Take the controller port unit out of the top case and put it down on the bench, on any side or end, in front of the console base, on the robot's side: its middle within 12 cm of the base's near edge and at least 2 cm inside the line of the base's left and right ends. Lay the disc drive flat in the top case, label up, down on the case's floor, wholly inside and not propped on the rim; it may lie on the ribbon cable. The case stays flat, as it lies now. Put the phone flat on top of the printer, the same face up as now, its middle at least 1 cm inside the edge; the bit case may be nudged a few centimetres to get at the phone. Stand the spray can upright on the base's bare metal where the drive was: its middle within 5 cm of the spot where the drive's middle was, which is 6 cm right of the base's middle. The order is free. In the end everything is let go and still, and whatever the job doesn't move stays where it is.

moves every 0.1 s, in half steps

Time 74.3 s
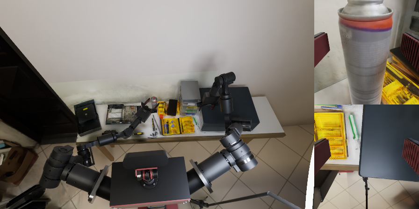C557 R587787420500600505600500508087e618756374 L491804455550517585586500449084e376772338

hold
hold
hold
L500500500500500500460
L500500500500500500460
L500500500500500500460
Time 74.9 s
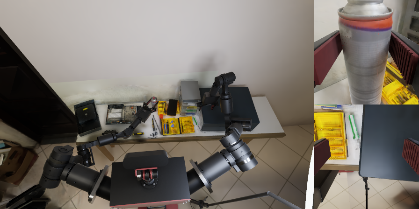C557 R587787420500600505600500508087e618756374 L491804455551517585586500449054e376772338

L500500500500500500460
L500500500500500500460
L500500500500500500460
L500500500500500500460
L496462500
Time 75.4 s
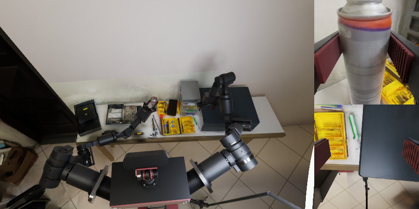C557 R587787420500600505600500508087e618756374 L491804455551517585586500449052e376772338

L494426498
L469424487
L447436482
L434442477
L428446474
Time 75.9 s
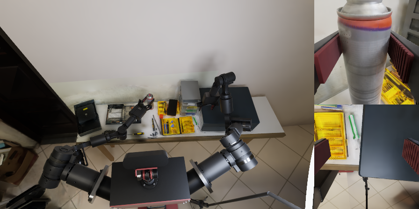C557 R587787420500600505600500508087e618756374 L481786450551517584585500448052e363771336

L426448474
L426448474
L455470486
L486492497
hold
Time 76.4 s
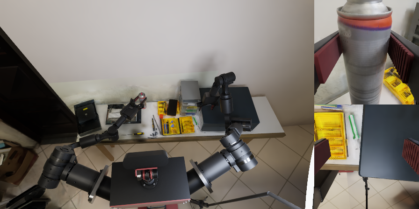C557 R587787420500600505600500508087e618756374 L468778447550518585586500449052e350768333

hold
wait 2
L490506497500494500490e505508488
L467522489500482498490e518532453
L434540477500470498490e533554410
L401556464498458498490e544560377
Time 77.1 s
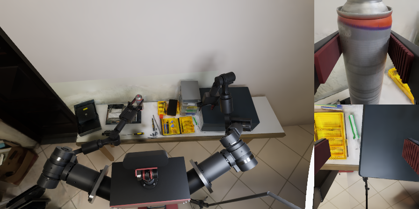C557 R587787420500600505600500508087e618756374 L459783444536516592593500463052e354774322

L381560454498454500490e549552365
L386554451496458502490e544536377
L421538464496470500490e531518418
L467518483498488500490e515506465
L492506495
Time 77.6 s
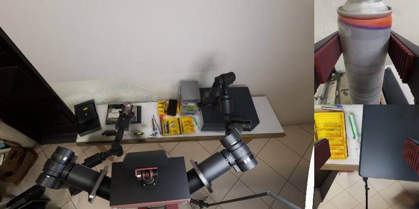C557 R587787420500600505600500508087e618756374 L439792436511518598599501488052e362781300

hold
hold
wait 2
L500504500
L500506500
L500506500
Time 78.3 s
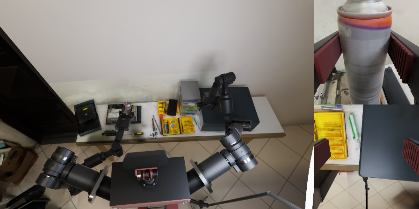C557 R587787420500600505600500508087e618756374 L439792436511518598599501488052e362781300

L500504500e491496513
L500504500e489496515
L502504500
L500506500
L500506500
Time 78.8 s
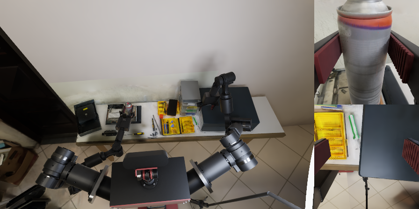C557 R587787420500600505600500508087e618756374 L439794435512518598599500488052e362781302

L500506500
L498506500
L498504500
L500506500
L500506500e493498511
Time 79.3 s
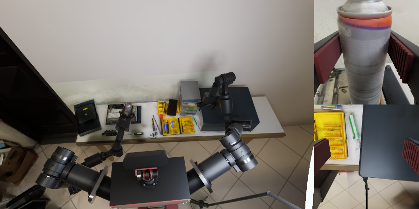C557 R587787420500600505600500508087e618756374 L439794435512517598599500488052e361781302

L500506500e493496511
L500506500
L500506500
L500506500
L500500500
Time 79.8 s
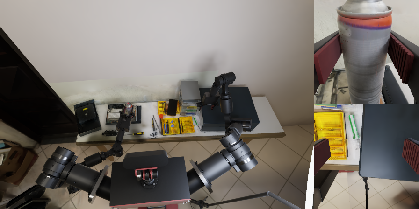C557 R587787420500600505600500508087e618756374 L440794435512517598599500488052e361780303

hold
hold
hold
L500502500500500500534
L500502500500500500534
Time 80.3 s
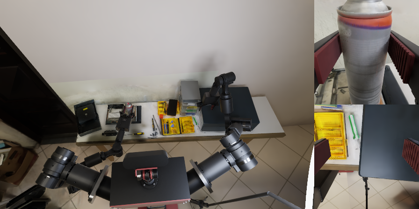C557 R587787420500600505600500508087e618756374 L440794435512517598599500488062e361780303

L500500500500500500532
L500502500500500500514
hold
hold
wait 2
L496476470510500499500
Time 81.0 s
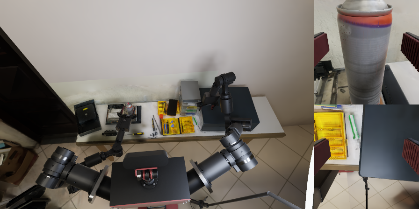C557 R587787420500600505600500508087e618756374 L440794434512516598599499488085e360780302

L491454437518500497500
L490452425520500500500
L490450423520500500500
L492450423520500500500
L492450425522500498500
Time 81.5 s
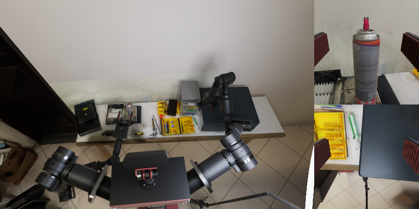C557 R587787420500600505600500508087e618756374 L437781416511497599599499489085e354778293

L495472457512500499500
L499494488
hold
hold
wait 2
R492502501e494502502
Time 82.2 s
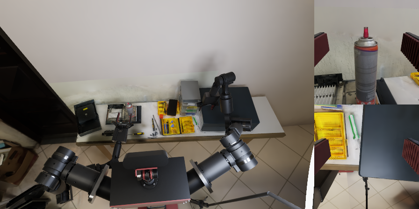C557 R587787420500600505600499508087e616757374 L437778412511493599599500489085e353777291

R468510501502504498500e480504502
R436518501504508496500e461508505
R404520500506508496500e445510508
R378518496510506497500e431508509
R360514491514504499500e421508506
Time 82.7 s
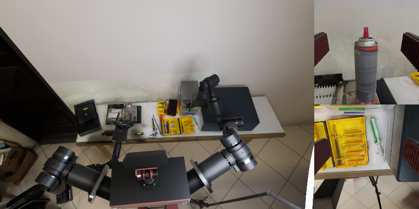C557 R566791419504599511600496498087e605758375 L437778412511493599599500489085e353777291

R349506486520504502500e417504505
R341498479522502502500e415498503
R346488472524498504500e417492503
R358480469523498508500e426492500
R380478468521496510500e440490499
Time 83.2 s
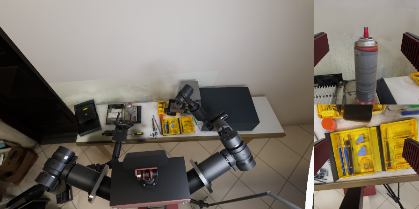C557 R528789414500595531600502494087e586757376 L437778412511493599599500489085e353777291

R408480473517496507500e456492498
R445486482512496505500e472494500
R479494492e490498499
R496500498
hold
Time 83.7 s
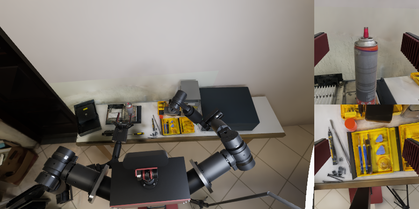C557 R518787411496593537600506496087e580756375 L437778412511493599599500489085e353777291

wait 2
R499508508502504498500e502500500
R502534528508512497500e510506497
R508566553517518493500e525512490
R520590570525520490500e535516487
R530604581533518489500e541516485
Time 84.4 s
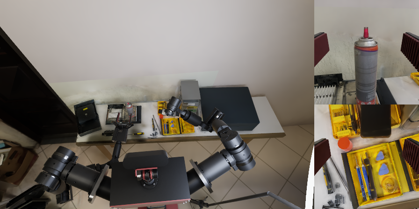C557 R519801423506586551598504482087e585759374 L437778412511493599599500489085e353777291

R535606583537512487500e543516483
R534598575539502487500e541512485
R531582561535496487500e537510487
R521564540527490490500e529506490
R515540519517492493500e521504494
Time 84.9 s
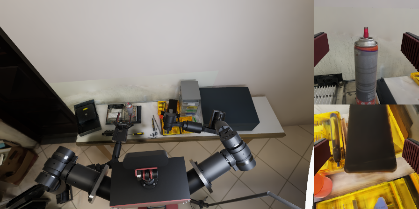C557 R525820439513567574598502481087e594761370 L437778412511493599599500489085e353777291

R507516507506496496500e506502496
R502504500
hold
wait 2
R500520504e496504496
R501554510e493512485
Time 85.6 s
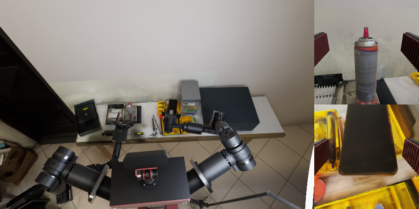C557 R527826441512564576599501483087e595762370 L437778412511493599599500489085e353777291

R503560510e493514483
R504532502e495508492
R502508498
hold
hold
hold
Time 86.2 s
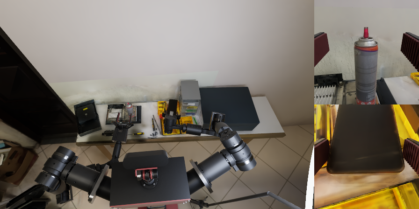C557 R528832442513564576598501483087e595764368 L437778412511493599599500489085e353777291

R498500500500502500460
R500500500500502500460
R500500500500500500460
R500500500500500500460
R500500500500500500460
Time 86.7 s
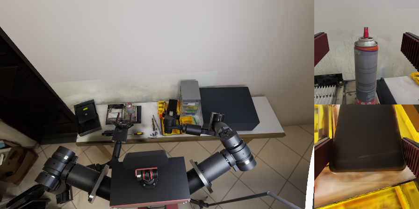C557 R527832442513564576598501482080e595763368 L437778412511493599599500489085e353777291

R500454500
R500406498
R498390496498500500490
R497396492494500500490
R495396490492500501490
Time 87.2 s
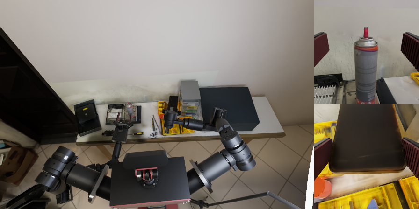C557 R527810439513567573599499483080e594757375 L437778412511493599599500489085e353777291

R495394488492500501490
R497392486492502501490
R495392488492502501490e474440546
R495392486492500501490e472434548
R495390486492498499490
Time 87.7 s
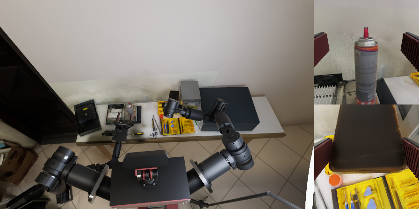C557 R527783434514573567598497483080e588743385 L437778412511493599599500489085e353777291

R495390488492500499490
R495392488492500501490
R495392486492500501490
R497392484492500501490e465416531
R495392484492500501490e468406528
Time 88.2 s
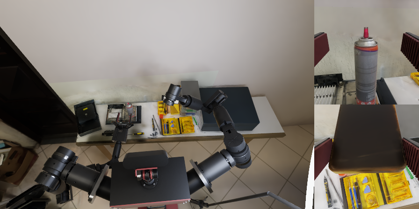C557 R526756430514579560599495484080e579727392 L437778412511493599599500489085e353777291

R497390486492500499490
R496434494
R496480500
hold
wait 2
R504502500500502500490e502498500
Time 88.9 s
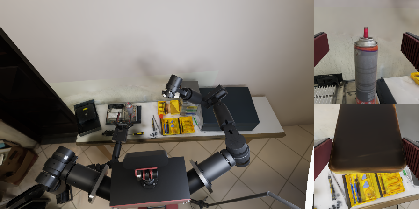C557 R526744429514580558598495483080e576717395 L437778412511493599599500489085e353777291

R520506506502506500490e514496503
R539514511504512498490e532494507
R559520515506520498490e546490508
R575526518506524498490e559488509
R593532517508526497490e572486508
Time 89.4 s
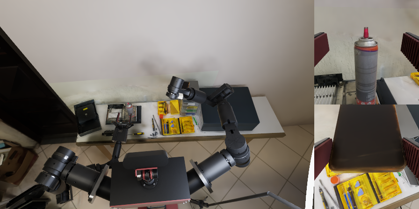C557 R540749432524577558594496467080e586715396 L437778412511493599599500489085e353777291

R611534513510530495490e580482504
R624536508510534495490e586478501
R634538503508536495490e591474495
R641538495509536493490e591472491
R646534486509536493490e589470485
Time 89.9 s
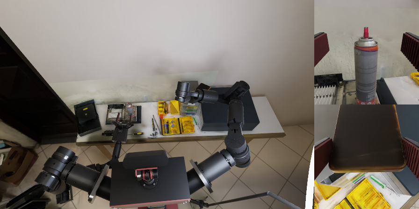C557 R573759432546571554578498437081e608709396 L437778412511493599599500489085e353777291

R646530476509534493490e588468481
R641524469509534493490e580468478
R629520464507532493490e568470477
R611516463504528494490e558472477
R593512465504524494490e548476480
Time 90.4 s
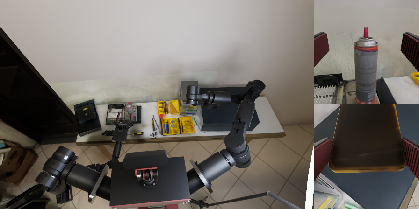C557 R605765424563565543556501417081e626701390 L437778412511493599599500489085e353777291

R568506473504518494490e533482485
R539502483502510496490e519490489
R517500493e510496495
R504500498
hold
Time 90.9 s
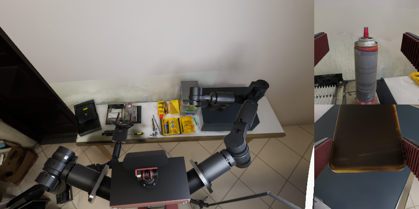C557 R613766421567563540550501414081e630699389 L437778412511493599599500489085e353777291

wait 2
R498538504e498520502
R495624508e490564501
R498688500e484600497
R505662486e489588491
R505578484e496542494
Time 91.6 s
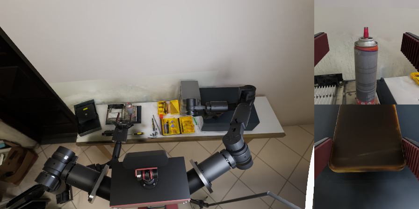C557 R612796421567563540551501414081e628715388 L437778412511493599599500489085e353777291

R502518494
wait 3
R500502502
R500504502
R500506500
R500506500
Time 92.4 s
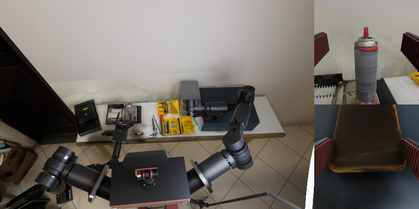C557 R612797422567563540550501414081e627716388 L437778412511493599599500489085e353777291

R500506500e496486506
R500506500e496482506
hold
R500504500
R500506500
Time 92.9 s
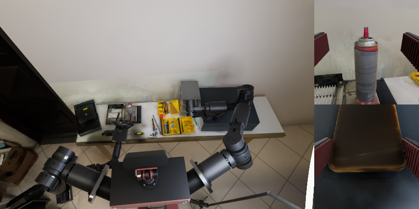C557 R613798421567563540550501414081e626714389 L437778412511493599599500489085e353777291

R500500500
R500500500
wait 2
R500502500500500500514
R500500500500500500506
R500500500500500500505
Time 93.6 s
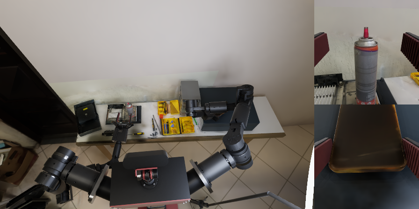C557 R613798421567563540550501414082e626715389 L437778412511493599599500489085e353777291

hold
hold
hold
hold
R492454495
R487408493
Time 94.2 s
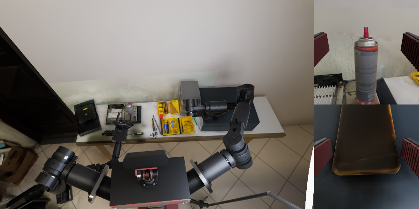C557 R612793421567563539550500414083e626712389 L437778412511493599599500489085e353777291

R482390495
R483388493
R488434497e496454506
R496482502e496476502
hold
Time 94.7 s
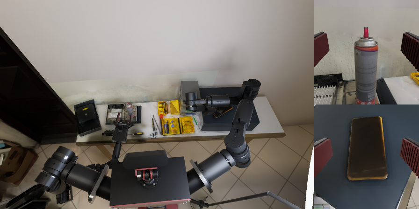C557 R610775419567562540551501414083e625702391 L437778412511493599599500489085e353777291

hold
hold
hold
hold
hold
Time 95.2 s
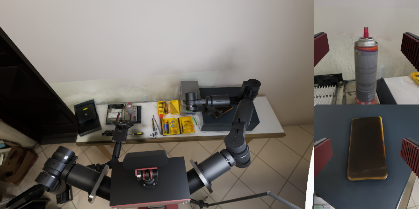C557 R610775419567562540551501414083e625702391 L437778412511493599599500489085e353777291

hold
hold
hold
hold
hold
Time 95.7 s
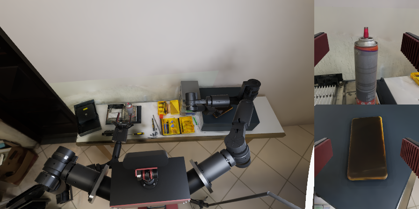C557 R610775419567562540551501414083e625702391 L437778412511493599599500489085e353777291

hold
hold
hold
hold
hold
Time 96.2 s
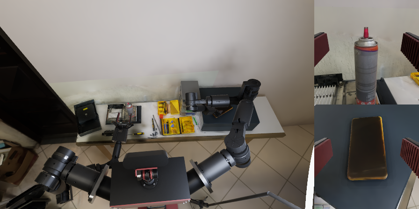C557 R610775419567562540551501414083e625702391 L437778412511493599599500489085e353777291

done
